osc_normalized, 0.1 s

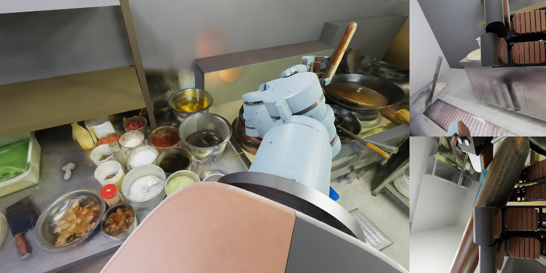R -94 -1048 444, -98 19 11, 17 97 -18, 28, tips -73 -78 104, -77 -118 114, -53 -126 111, -14 -78 53, 6 -92 54. L 372 369 152, 82 35 -46, 34 -93 -9, 147, tips -81 47 121, -118 210 87, -92 222 82, -12 82 61, 8 92 53. Base. Head -62 43. Camera 26 -53 855, 34 -64 -69, -88 -47 0

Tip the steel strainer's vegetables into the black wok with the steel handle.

[0.120, -0.068, 0.055, 0.000, 0.116, 0.085, 1.00, 0.000, 0.000, 0.000, 0.000, 0.000, 0.000, 0.000, 0.000, 0.000, 0.000, 0.000, 0.000, 0.000, 0.000, 0.000, 0.000, 0.000, 0.000, 0.000, 0.000, 0.000, -1.00, 0.000, 0.000, 0.000, 0.000, 0.000, 0.000, 0.000, 0.000, 0.000, 0.000, 0.000, 0.000, 0.000, 0.000, 0.000, 0.000, 0.000, 0.000, 0.000, 0.000]
